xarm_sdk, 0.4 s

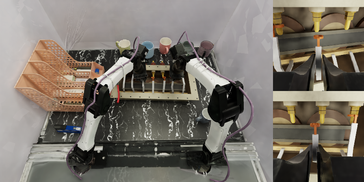R 423 -162 116, 43 2 -90, -5 -100 -5, 10. L 424 10 103, 32 -25 -91, -1 -97 26, 10. Camera -94 31 847, 51 2 -86, 1 -100 -2
right.set_servo_cartesian([422.7, -162.0, 116.2, -176.9, -25.2, -4.4])
right.set_gripper_position(90)
left.set_servo_cartesian([424.1, 10.2, 102.9, 164.3, -18.1, 4.4])
left.set_gripper_position(90)

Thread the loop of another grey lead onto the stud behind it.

right.set_servo_cartesian([401.4, -172.7, 98.3, -178.9, -18.2, -3.1])
right.set_gripper_position(0)
left.set_servo_cartesian([416.6, 16.9, 92.8, 167.4, -13.7, 0.5])
left.set_gripper_position(0)
